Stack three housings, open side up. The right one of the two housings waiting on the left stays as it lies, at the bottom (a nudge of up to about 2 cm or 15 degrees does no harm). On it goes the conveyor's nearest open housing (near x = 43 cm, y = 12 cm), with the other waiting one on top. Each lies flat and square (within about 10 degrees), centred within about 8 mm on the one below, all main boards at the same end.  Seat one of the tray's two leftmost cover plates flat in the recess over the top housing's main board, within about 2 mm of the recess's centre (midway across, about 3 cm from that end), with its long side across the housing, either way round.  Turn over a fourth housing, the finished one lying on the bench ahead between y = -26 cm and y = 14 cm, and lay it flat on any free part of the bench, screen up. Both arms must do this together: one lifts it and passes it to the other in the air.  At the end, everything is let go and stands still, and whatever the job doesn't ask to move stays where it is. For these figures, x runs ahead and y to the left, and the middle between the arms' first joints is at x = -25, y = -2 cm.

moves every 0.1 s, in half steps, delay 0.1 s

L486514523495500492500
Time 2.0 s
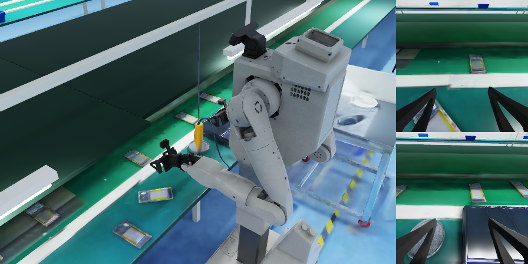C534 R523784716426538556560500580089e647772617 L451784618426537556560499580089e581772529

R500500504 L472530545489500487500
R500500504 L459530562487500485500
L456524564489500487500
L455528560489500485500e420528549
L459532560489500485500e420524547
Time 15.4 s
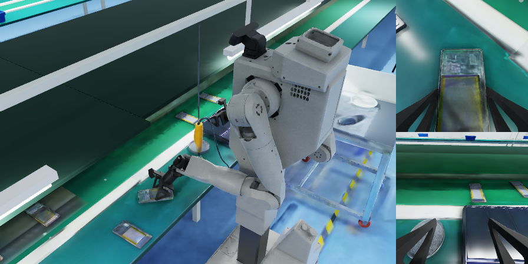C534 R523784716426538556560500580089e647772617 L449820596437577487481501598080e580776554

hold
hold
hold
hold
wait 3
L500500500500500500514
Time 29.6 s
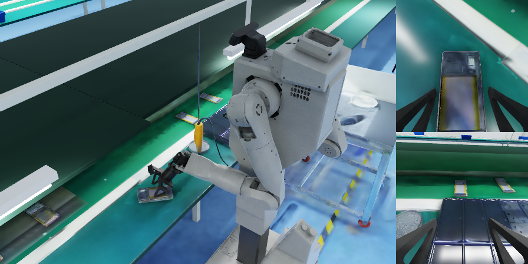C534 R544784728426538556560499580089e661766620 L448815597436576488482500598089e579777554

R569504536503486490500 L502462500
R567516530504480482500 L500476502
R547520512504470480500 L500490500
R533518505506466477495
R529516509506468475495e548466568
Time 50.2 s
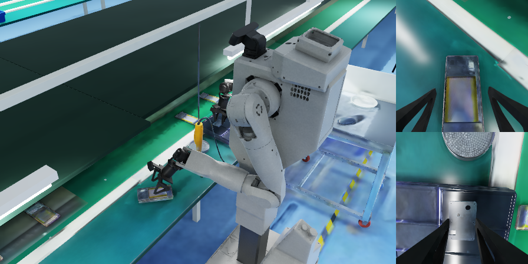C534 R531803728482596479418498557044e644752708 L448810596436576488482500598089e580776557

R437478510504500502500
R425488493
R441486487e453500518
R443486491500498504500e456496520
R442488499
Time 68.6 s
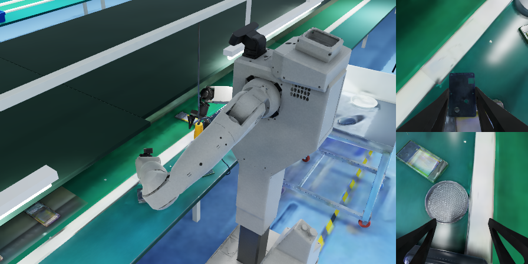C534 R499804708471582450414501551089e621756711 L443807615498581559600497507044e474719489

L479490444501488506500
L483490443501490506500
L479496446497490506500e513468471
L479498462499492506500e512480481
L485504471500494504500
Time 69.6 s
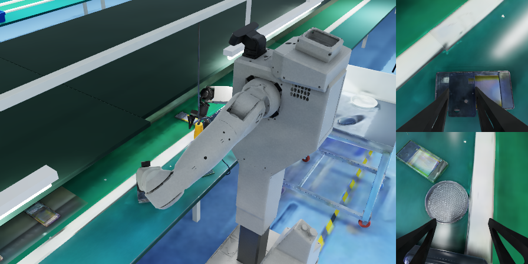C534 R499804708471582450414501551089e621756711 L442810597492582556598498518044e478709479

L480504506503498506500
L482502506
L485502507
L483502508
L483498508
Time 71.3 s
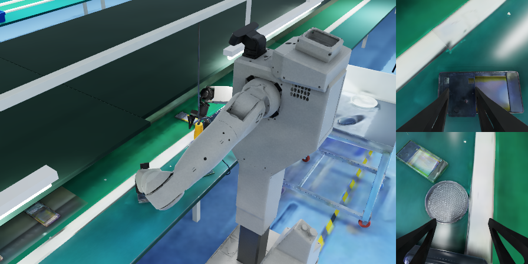C534 R499804708471582450414501551089e621756711 L440812597490582556598500518044e478710480

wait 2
L492506497
L486510495
L486512495
L490510499
L492508499
L492510499
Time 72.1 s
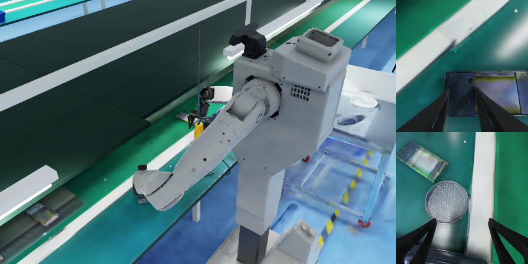C534 R499804708471582450414501551089e621756711 L437814596489582556598500519044e478712480

L496506498
L496506498
L496506498
L498506498
hold
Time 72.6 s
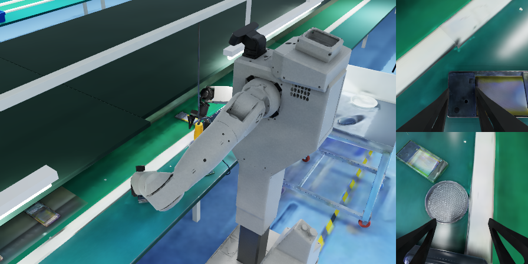C534 R499804708471582450414501551089e621756711 L435816596489582556598500519044e478713481

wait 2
L506502499
L508504497
L508504495
L506504495
L504502496
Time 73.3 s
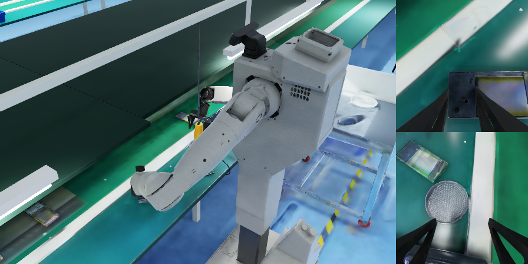C534 R499804708471582450414501551089e621756711 L435816596489582557598500519044e478713481

L504502496
L504504496
L504502498
L504502498
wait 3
L500500500500500500529
L500500500500500500529
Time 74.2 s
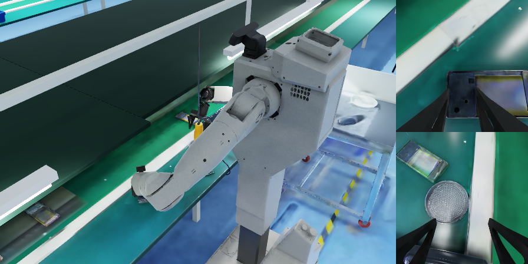C534 R499804708471582450414501551089e621756711 L435816596489582557598500519048e478713481

L500500500500500500520
hold
hold
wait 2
L500470500
L500440500
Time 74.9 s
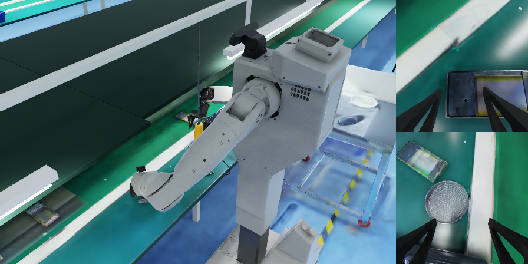C534 R499804708471582450414501551089e621756711 L436816596489582557598500518071e478712481

L498450498
L488476495
L490496495
hold
hold
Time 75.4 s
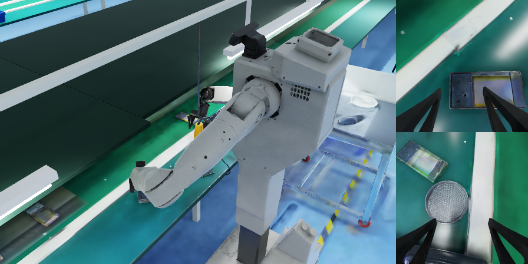C534 R499804708471582450414501551089e621756711 L435808595489581557598500518071e478707479

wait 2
L526498516506496501506
L551496532512494503506
L576494541516496503500
L561500527510498499500
L552500525510496499507
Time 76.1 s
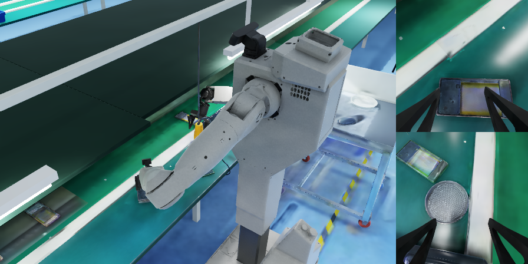C534 R499804708471582450414501551089e621756711 L444808600485577562598501522076e479708478

L553496533512494503507
L566492542516494503505
L559496531512498499500
L557500527510498499505
L555498531510494503505
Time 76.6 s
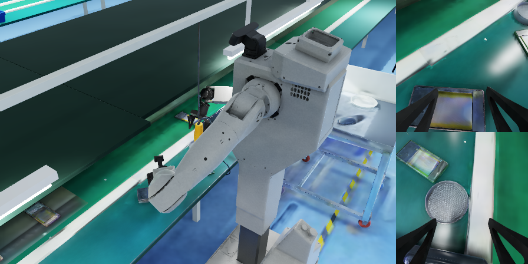C534 R499804708471582450414501551089e621756711 L456807608481571568596500526083e481713478

L566498538514494505500
L557498533512498499500
L557502529510498499500
L555500533510494503500
L564498540512492505500e535558507
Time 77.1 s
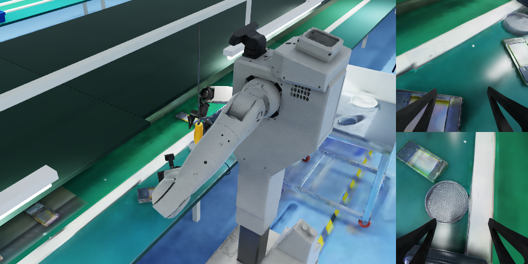C534 R499804708471582450414501551089e621756711 L467807614477566572595500531086e484718479

L561502531510498499500e531546505
L563508529508496497500
L559506533508494501500
L564502540510494505500
L555500533510498499500
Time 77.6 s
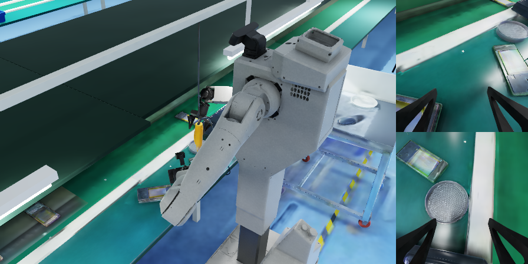C534 R499804708471582450414501551089e621756711 L479807622469559575593502537086e491730482

L557504529508496497500
L553502531508494503500
L564504540510494505500
L580512543510496499500
L576516539508496499500e560564525
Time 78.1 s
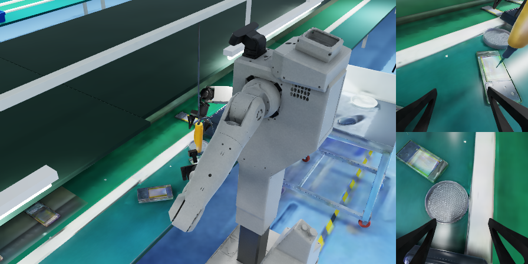C534 R499804708471582450414501551089e621756711 L493808630465553577592501540086e498742486

L542510524e543540514
L536514517
L535516515
L534518517
L538516521
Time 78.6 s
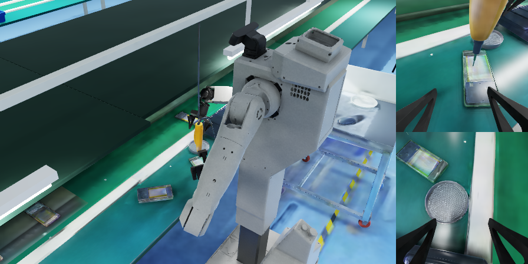C534 R499804708471582450414501551089e621756711 L503812635464551578591500542086e507751490

L527510514
L519510508
L517508507
L517510507
L517506507
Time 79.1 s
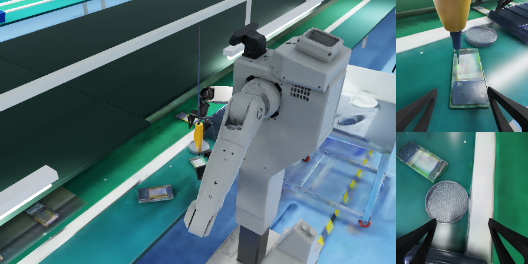C534 R499804708471582450414501551089e621756711 L509814638464550578591500542086e510755493

L512506505
L512506505
L512506503
L512504503
L508504503e516508501
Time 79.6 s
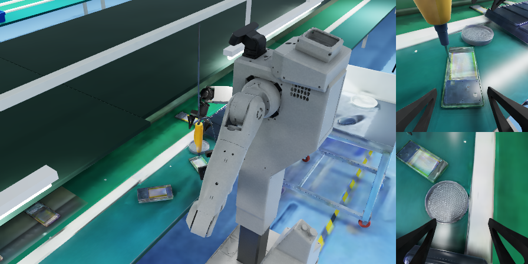C534 R499804708471582450414501551089e621756711 L512816639464551579591499542086e512757494

L504504502e516506501
L506502499
L504500500
hold
hold
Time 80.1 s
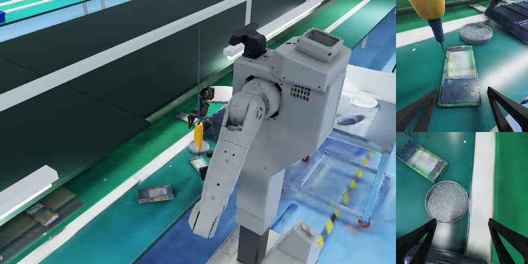C534 R499804708471582450414501551089e621756711 L513816640464551578591500542086e514758495

L496504502
L494510503
L494514505500498500500
L494512505
L494508505
L494504505
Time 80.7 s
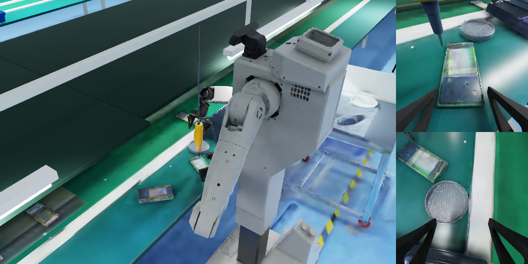C534 R499804708471582450414501551089e621756711 L513819640464552578591500542086e515758495

L496500502
L496496504
L496496504
L496496504
L496496504
L498496502
hold
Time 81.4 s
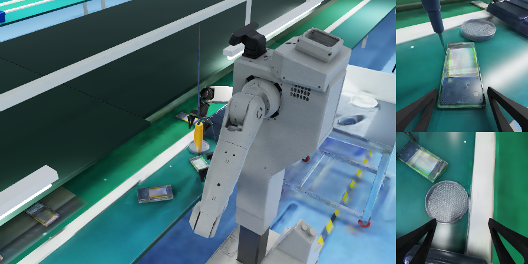C534 R499804708471582450414501551089e621756711 L512820640464551578591500542086e515759496

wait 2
L500506500
L502512500
L502514500
L502514500
L504512500
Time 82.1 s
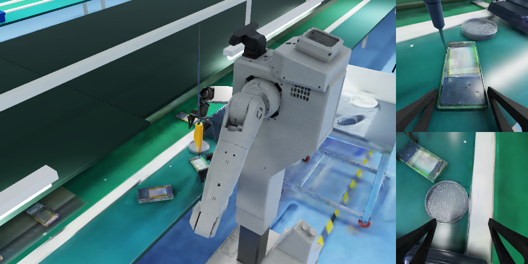C534 R499804708471582450414501551089e621756711 L512821640463551578590500543086e515759496

L504508500500498500460
L504504500500500500460
L504504498498500500460
L504504498498500500460
L504504498498500498460
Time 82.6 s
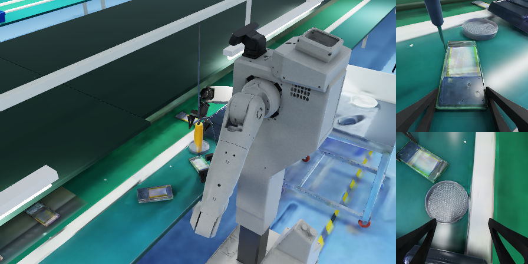C534 R499804708471582450414501551089e621756711 L512822641463550578590500543080e516760496

L504504498
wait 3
R494486497488512497500 L500480498
R487474493477522494500 L500458496
R483470493477524492500 L482460474500498500490
R485478485479522492500 L461472449504494502490
R490486483481516494500 L453488444502494504490
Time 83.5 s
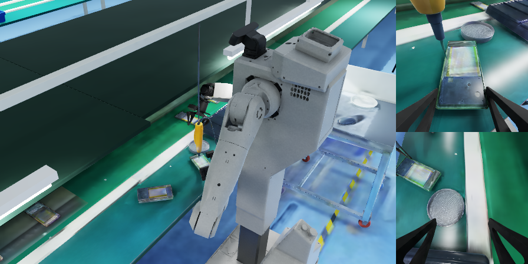C534 R496798709466577446422510562089e619757711 L512817638463552577590499543080e514757494

R491486485481516494500 L452496440500494502490
R491484491483516493500 L455490442504494500490
R489482491481518494500 L450486440506494499490e488450453
R493490491488510495500 L468492459e497466468
R491488487485514493500 L463492469507498491490
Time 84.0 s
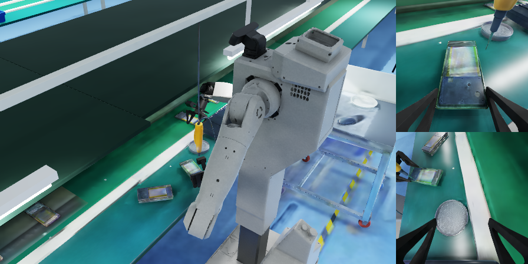C534 R494793707462570440433523570089e618760708 L500816624459552575587499549080e509747484

R489480487479520492500 L454482478517500482490
R489482487484516495500 L446476485517498488490
R489484487483516493500 L442474501517500490490
R485476485477522492500 L464476527522506478490
R482470483471526493500 L468466547530506473490
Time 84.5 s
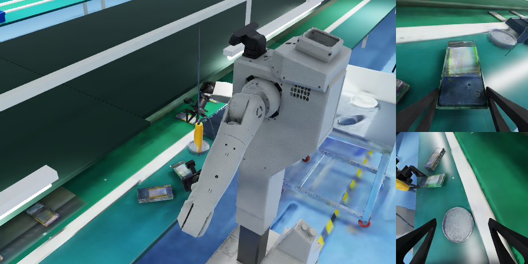C534 R492789706457564436446538575089e617762704 L492815621467549581586481547080e505740480

R482472481471526493500 L452460548530502477490
R482476478471526493500 L450462551528502477490
R480478478471526495500 L458466550528504475490
R480478478470526499500e545462550 L462464552530504475490
R489482487470528497500e556452563 L458464550530504475490e504532528
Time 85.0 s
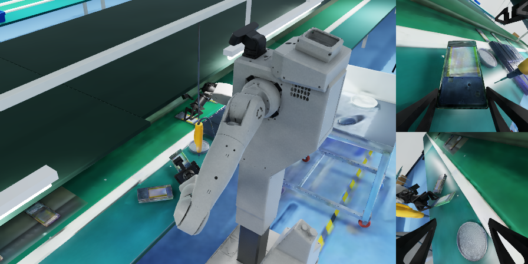C534 R486782701445551433464558573089e616767697 L485809632483537591579450535080e502742484

R487472509468536499500e545474532 L458464550530504475490e507536532
R482470504464536501500e532498497 L462466550530504473490
R481480490462534503500 L468470549528504473490
R484494477464530507500 L464468551528504475490
R483510463467526509500e514536436 L456460552528504475490
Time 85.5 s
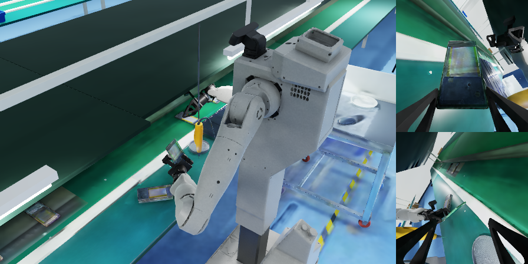C534 R482775704429535439479572566089e622764701 L479804641493520598566427520080e503749490

R483508461469522513500e520522454 L458460552530504475490
R486502481475522514500 L460462550530504475490
R484496501477526516500 L460464550528504475490
R481500488473526516500e510522449 L462464552528506473490
R479506472471524517500e510518451 L458460552530504473490e510544565
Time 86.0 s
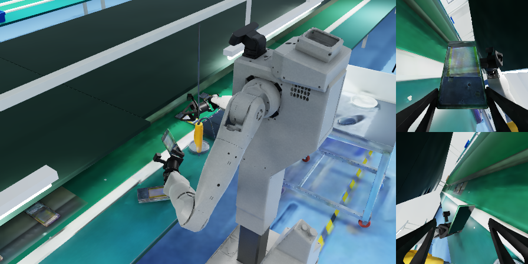C534 R477775701412511453483585550089e625772684 L470798653501497600544410497080e503758503

R486512477473524514500 L458458552530502473490e512542569
R485506493473526516500 L464462549530504473490
R481500486472524519500 L477456552526498478490
R478506482473524516500 L481448554524488482490
R471506472475522514500 L496444543517482490490
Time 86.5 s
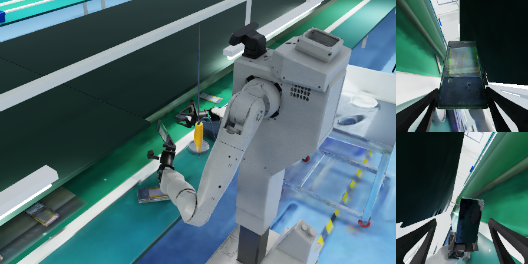C534 R473775698405489472480592534089e624778669 L462791664499477597522405478080e505767517

R465506469479520512500 L509454531510482497490
R474500476487512507500 L509468513506488499490
R478498478494504503500 L506482503504492500490
R480500482 L498488500502494502490
R481498486 L496482500502494502490
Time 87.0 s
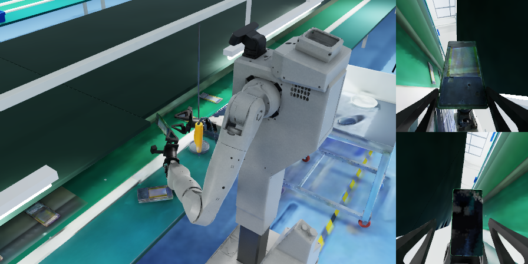C534 R467776691403480484477594525089e619781656 L464785670488472595521405475080e510770521

R481500486 L498480502502494502490e514506503
R485496487 L498482500504496502490e512506503
R487498491 L500486502
R489500493 L502490502502496502490
R487500491 L500488502
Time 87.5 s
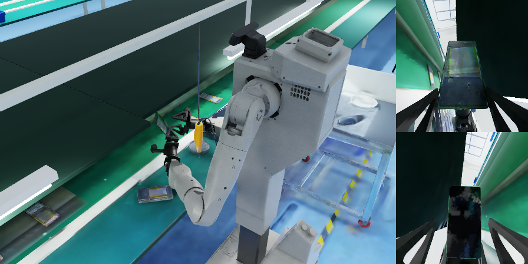C534 R464776689403480484477594525089e617781655 L464783670486472595522405476080e512771521

R489498491 L500488500
R489498489 L498488500
R489498491 L496490498
R491500495 L496490500
R494498497 L498490500
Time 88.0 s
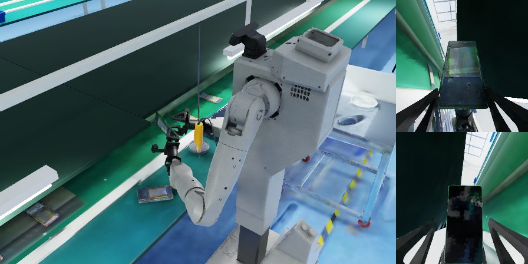C534 R462776687403480485477594525089e616781654 L464783671485472595522405476080e513771521

L498492500
L500494500
hold
hold
hold
hold
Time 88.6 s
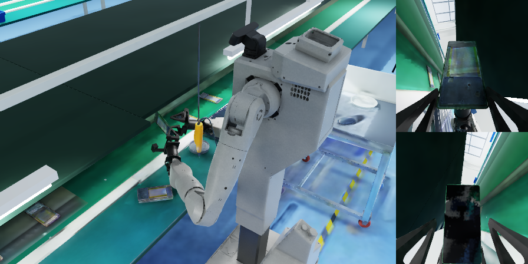C534 R462776687403480485477594525089e615781654 L464782671484471595523406475080e513771521

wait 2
R489502489
R480500482
R478500478
R482496483
R485498489
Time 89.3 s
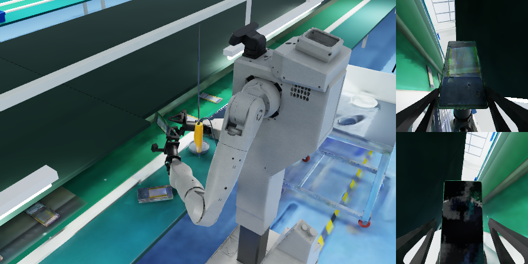C534 R459776684403480484477594525089e613782653 L464781671484471595523406475080e513771521

R487500491
R492498497
R493500493
R491500493
R491500493
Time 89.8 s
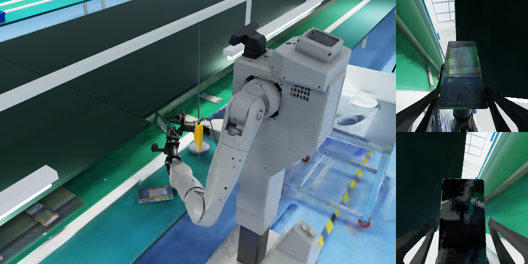C534 R456776682403480485477594525089e611782652 L464781671484471595523406475080e513771521

R493498493
R494498497
R496500498
hold
hold
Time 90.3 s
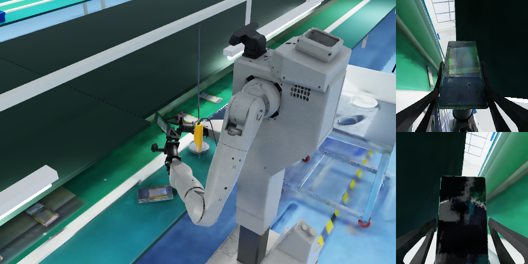C534 R455776681403480485477594525089e609782651 L464781671484471595523406475080e513771521

hold
hold
R500500500500500500460
R500500500498500502460
R502500500498500500460
R500500500500500500460
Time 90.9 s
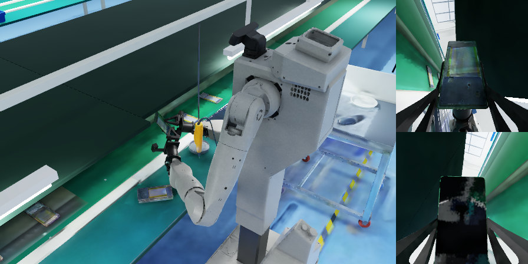C534 R455776681403480485477594525080e609782651 L464781671485471595523406475080e513771521

R502500500500500500460
hold
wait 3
L500502500500500500514
L500500500500500500511
L500500500500500500510
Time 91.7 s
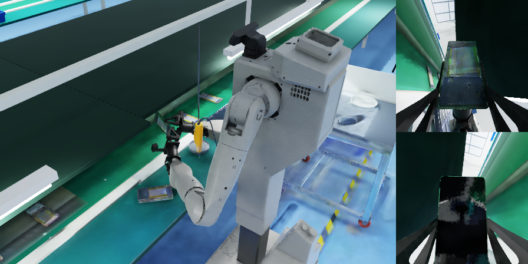C534 R455776681403480485477594525080e609782651 L464781671485471594523406475083e513771521

hold
hold
hold
hold
hold
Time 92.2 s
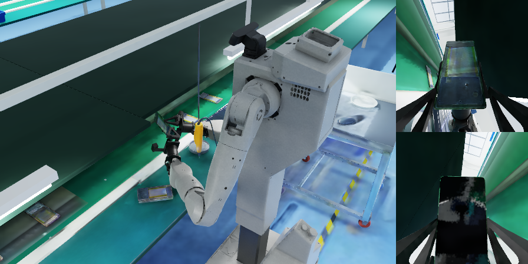C534 R455777681403481485477594525080e609782651 L464781671485471594523406475089e512771521

hold
L476502480
L454502460
L463500465
R504512496507494493490 L456500456
R509518491515488487490 L458496452
R513520491519486484490 L459498449
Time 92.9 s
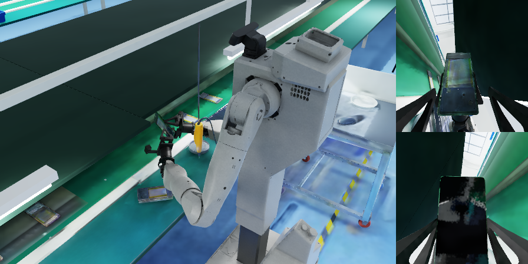C534 R455778679403483482479594526080e610782652 L456779664484470594524406474089e509769517

R514512497519488486490 L455498444e495484468
R510506497519488488490 L453494442e497484468
R510508495519486488490 L454496440
R513514491521482484490 L458500439
R515518491524482482490 L454498438
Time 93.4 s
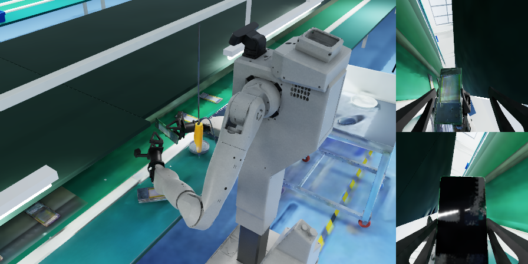C534 R458784676405500469488591539080e614780661 L444776652484469594523407473089e507765511

R510510497519488488490 L466498455
R510508497519486488490 L477502468
R513516491523482484490 L484502473
R517520486528476481490 L488504477
R518520494529478483490 L488504479e505498491
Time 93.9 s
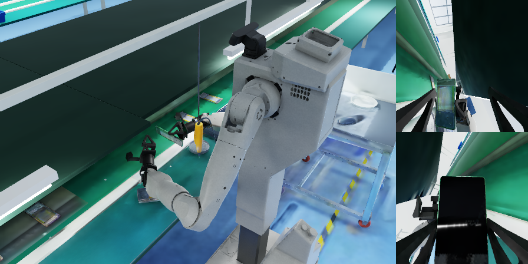C534 R462790672413521456493584554080e616778672 L437774643484470594524406474089e504761505

R516518499529478487490 L488502483e506500495
R516516497529476491490e498462593 L495504488
R516516495530472493490e495456601 L506510495
R516516501532470495490 L506510497
R513514511532472499490 L506508497
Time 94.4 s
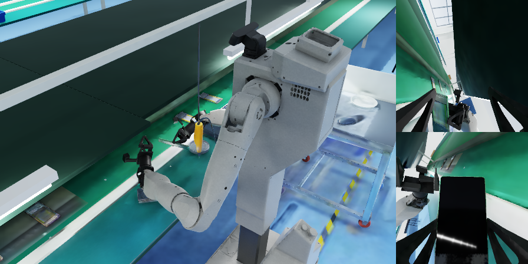C534 R467796666426539445488572568080e616772687 L434773640484470594524406474089e504760504

R509514511530474499490 L504508498
R512516503526472502490e479452578 L504506498
R512516499524470504490e477450576 L506506499
R509512507527468508490 L504506500
R502508520527472512490 L504504500
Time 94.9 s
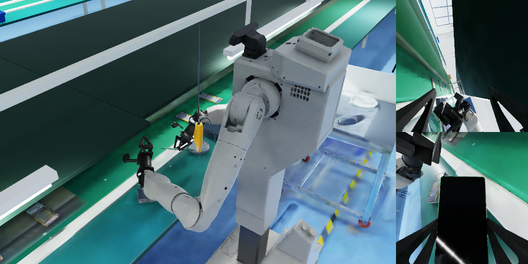C534 R473803662444554437465554577080e611762705 L434774640484470594524406474089e505760504

R499506514525472512490
R504512504523470510490
R508514497523470510490
R504512502523470510490
R504508502523470510490
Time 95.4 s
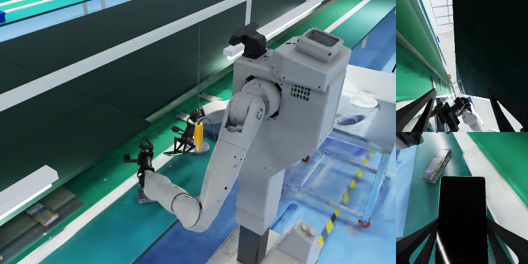C534 R476808662456563436443536574080e606755714 L434774640484470594523406474089e505760504

R500508504523470512490
R502510504523470512490
R504512502523468510490
R504510500523468510490
R502510498523470510490
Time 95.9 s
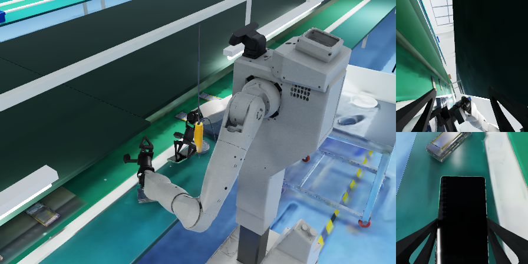C534 R481813659471573438420516557080e599749719 L434774640484470594523406474089e505760504

R500510498521470512490
R500508496521470512490
R495512494515478509490
R492514497509486505490
R492514497504492504490
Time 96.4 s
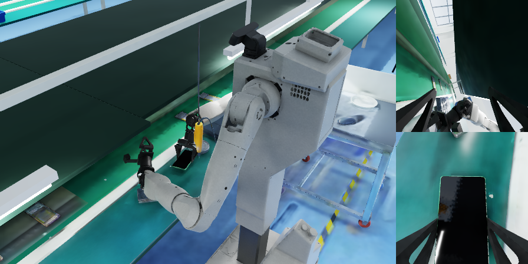C534 R483818658479581445408503539080e594745722 L434774640484470594523406474089e505760504

R494510501504496504490
R494508501
R492508501
R492512501
R494512501
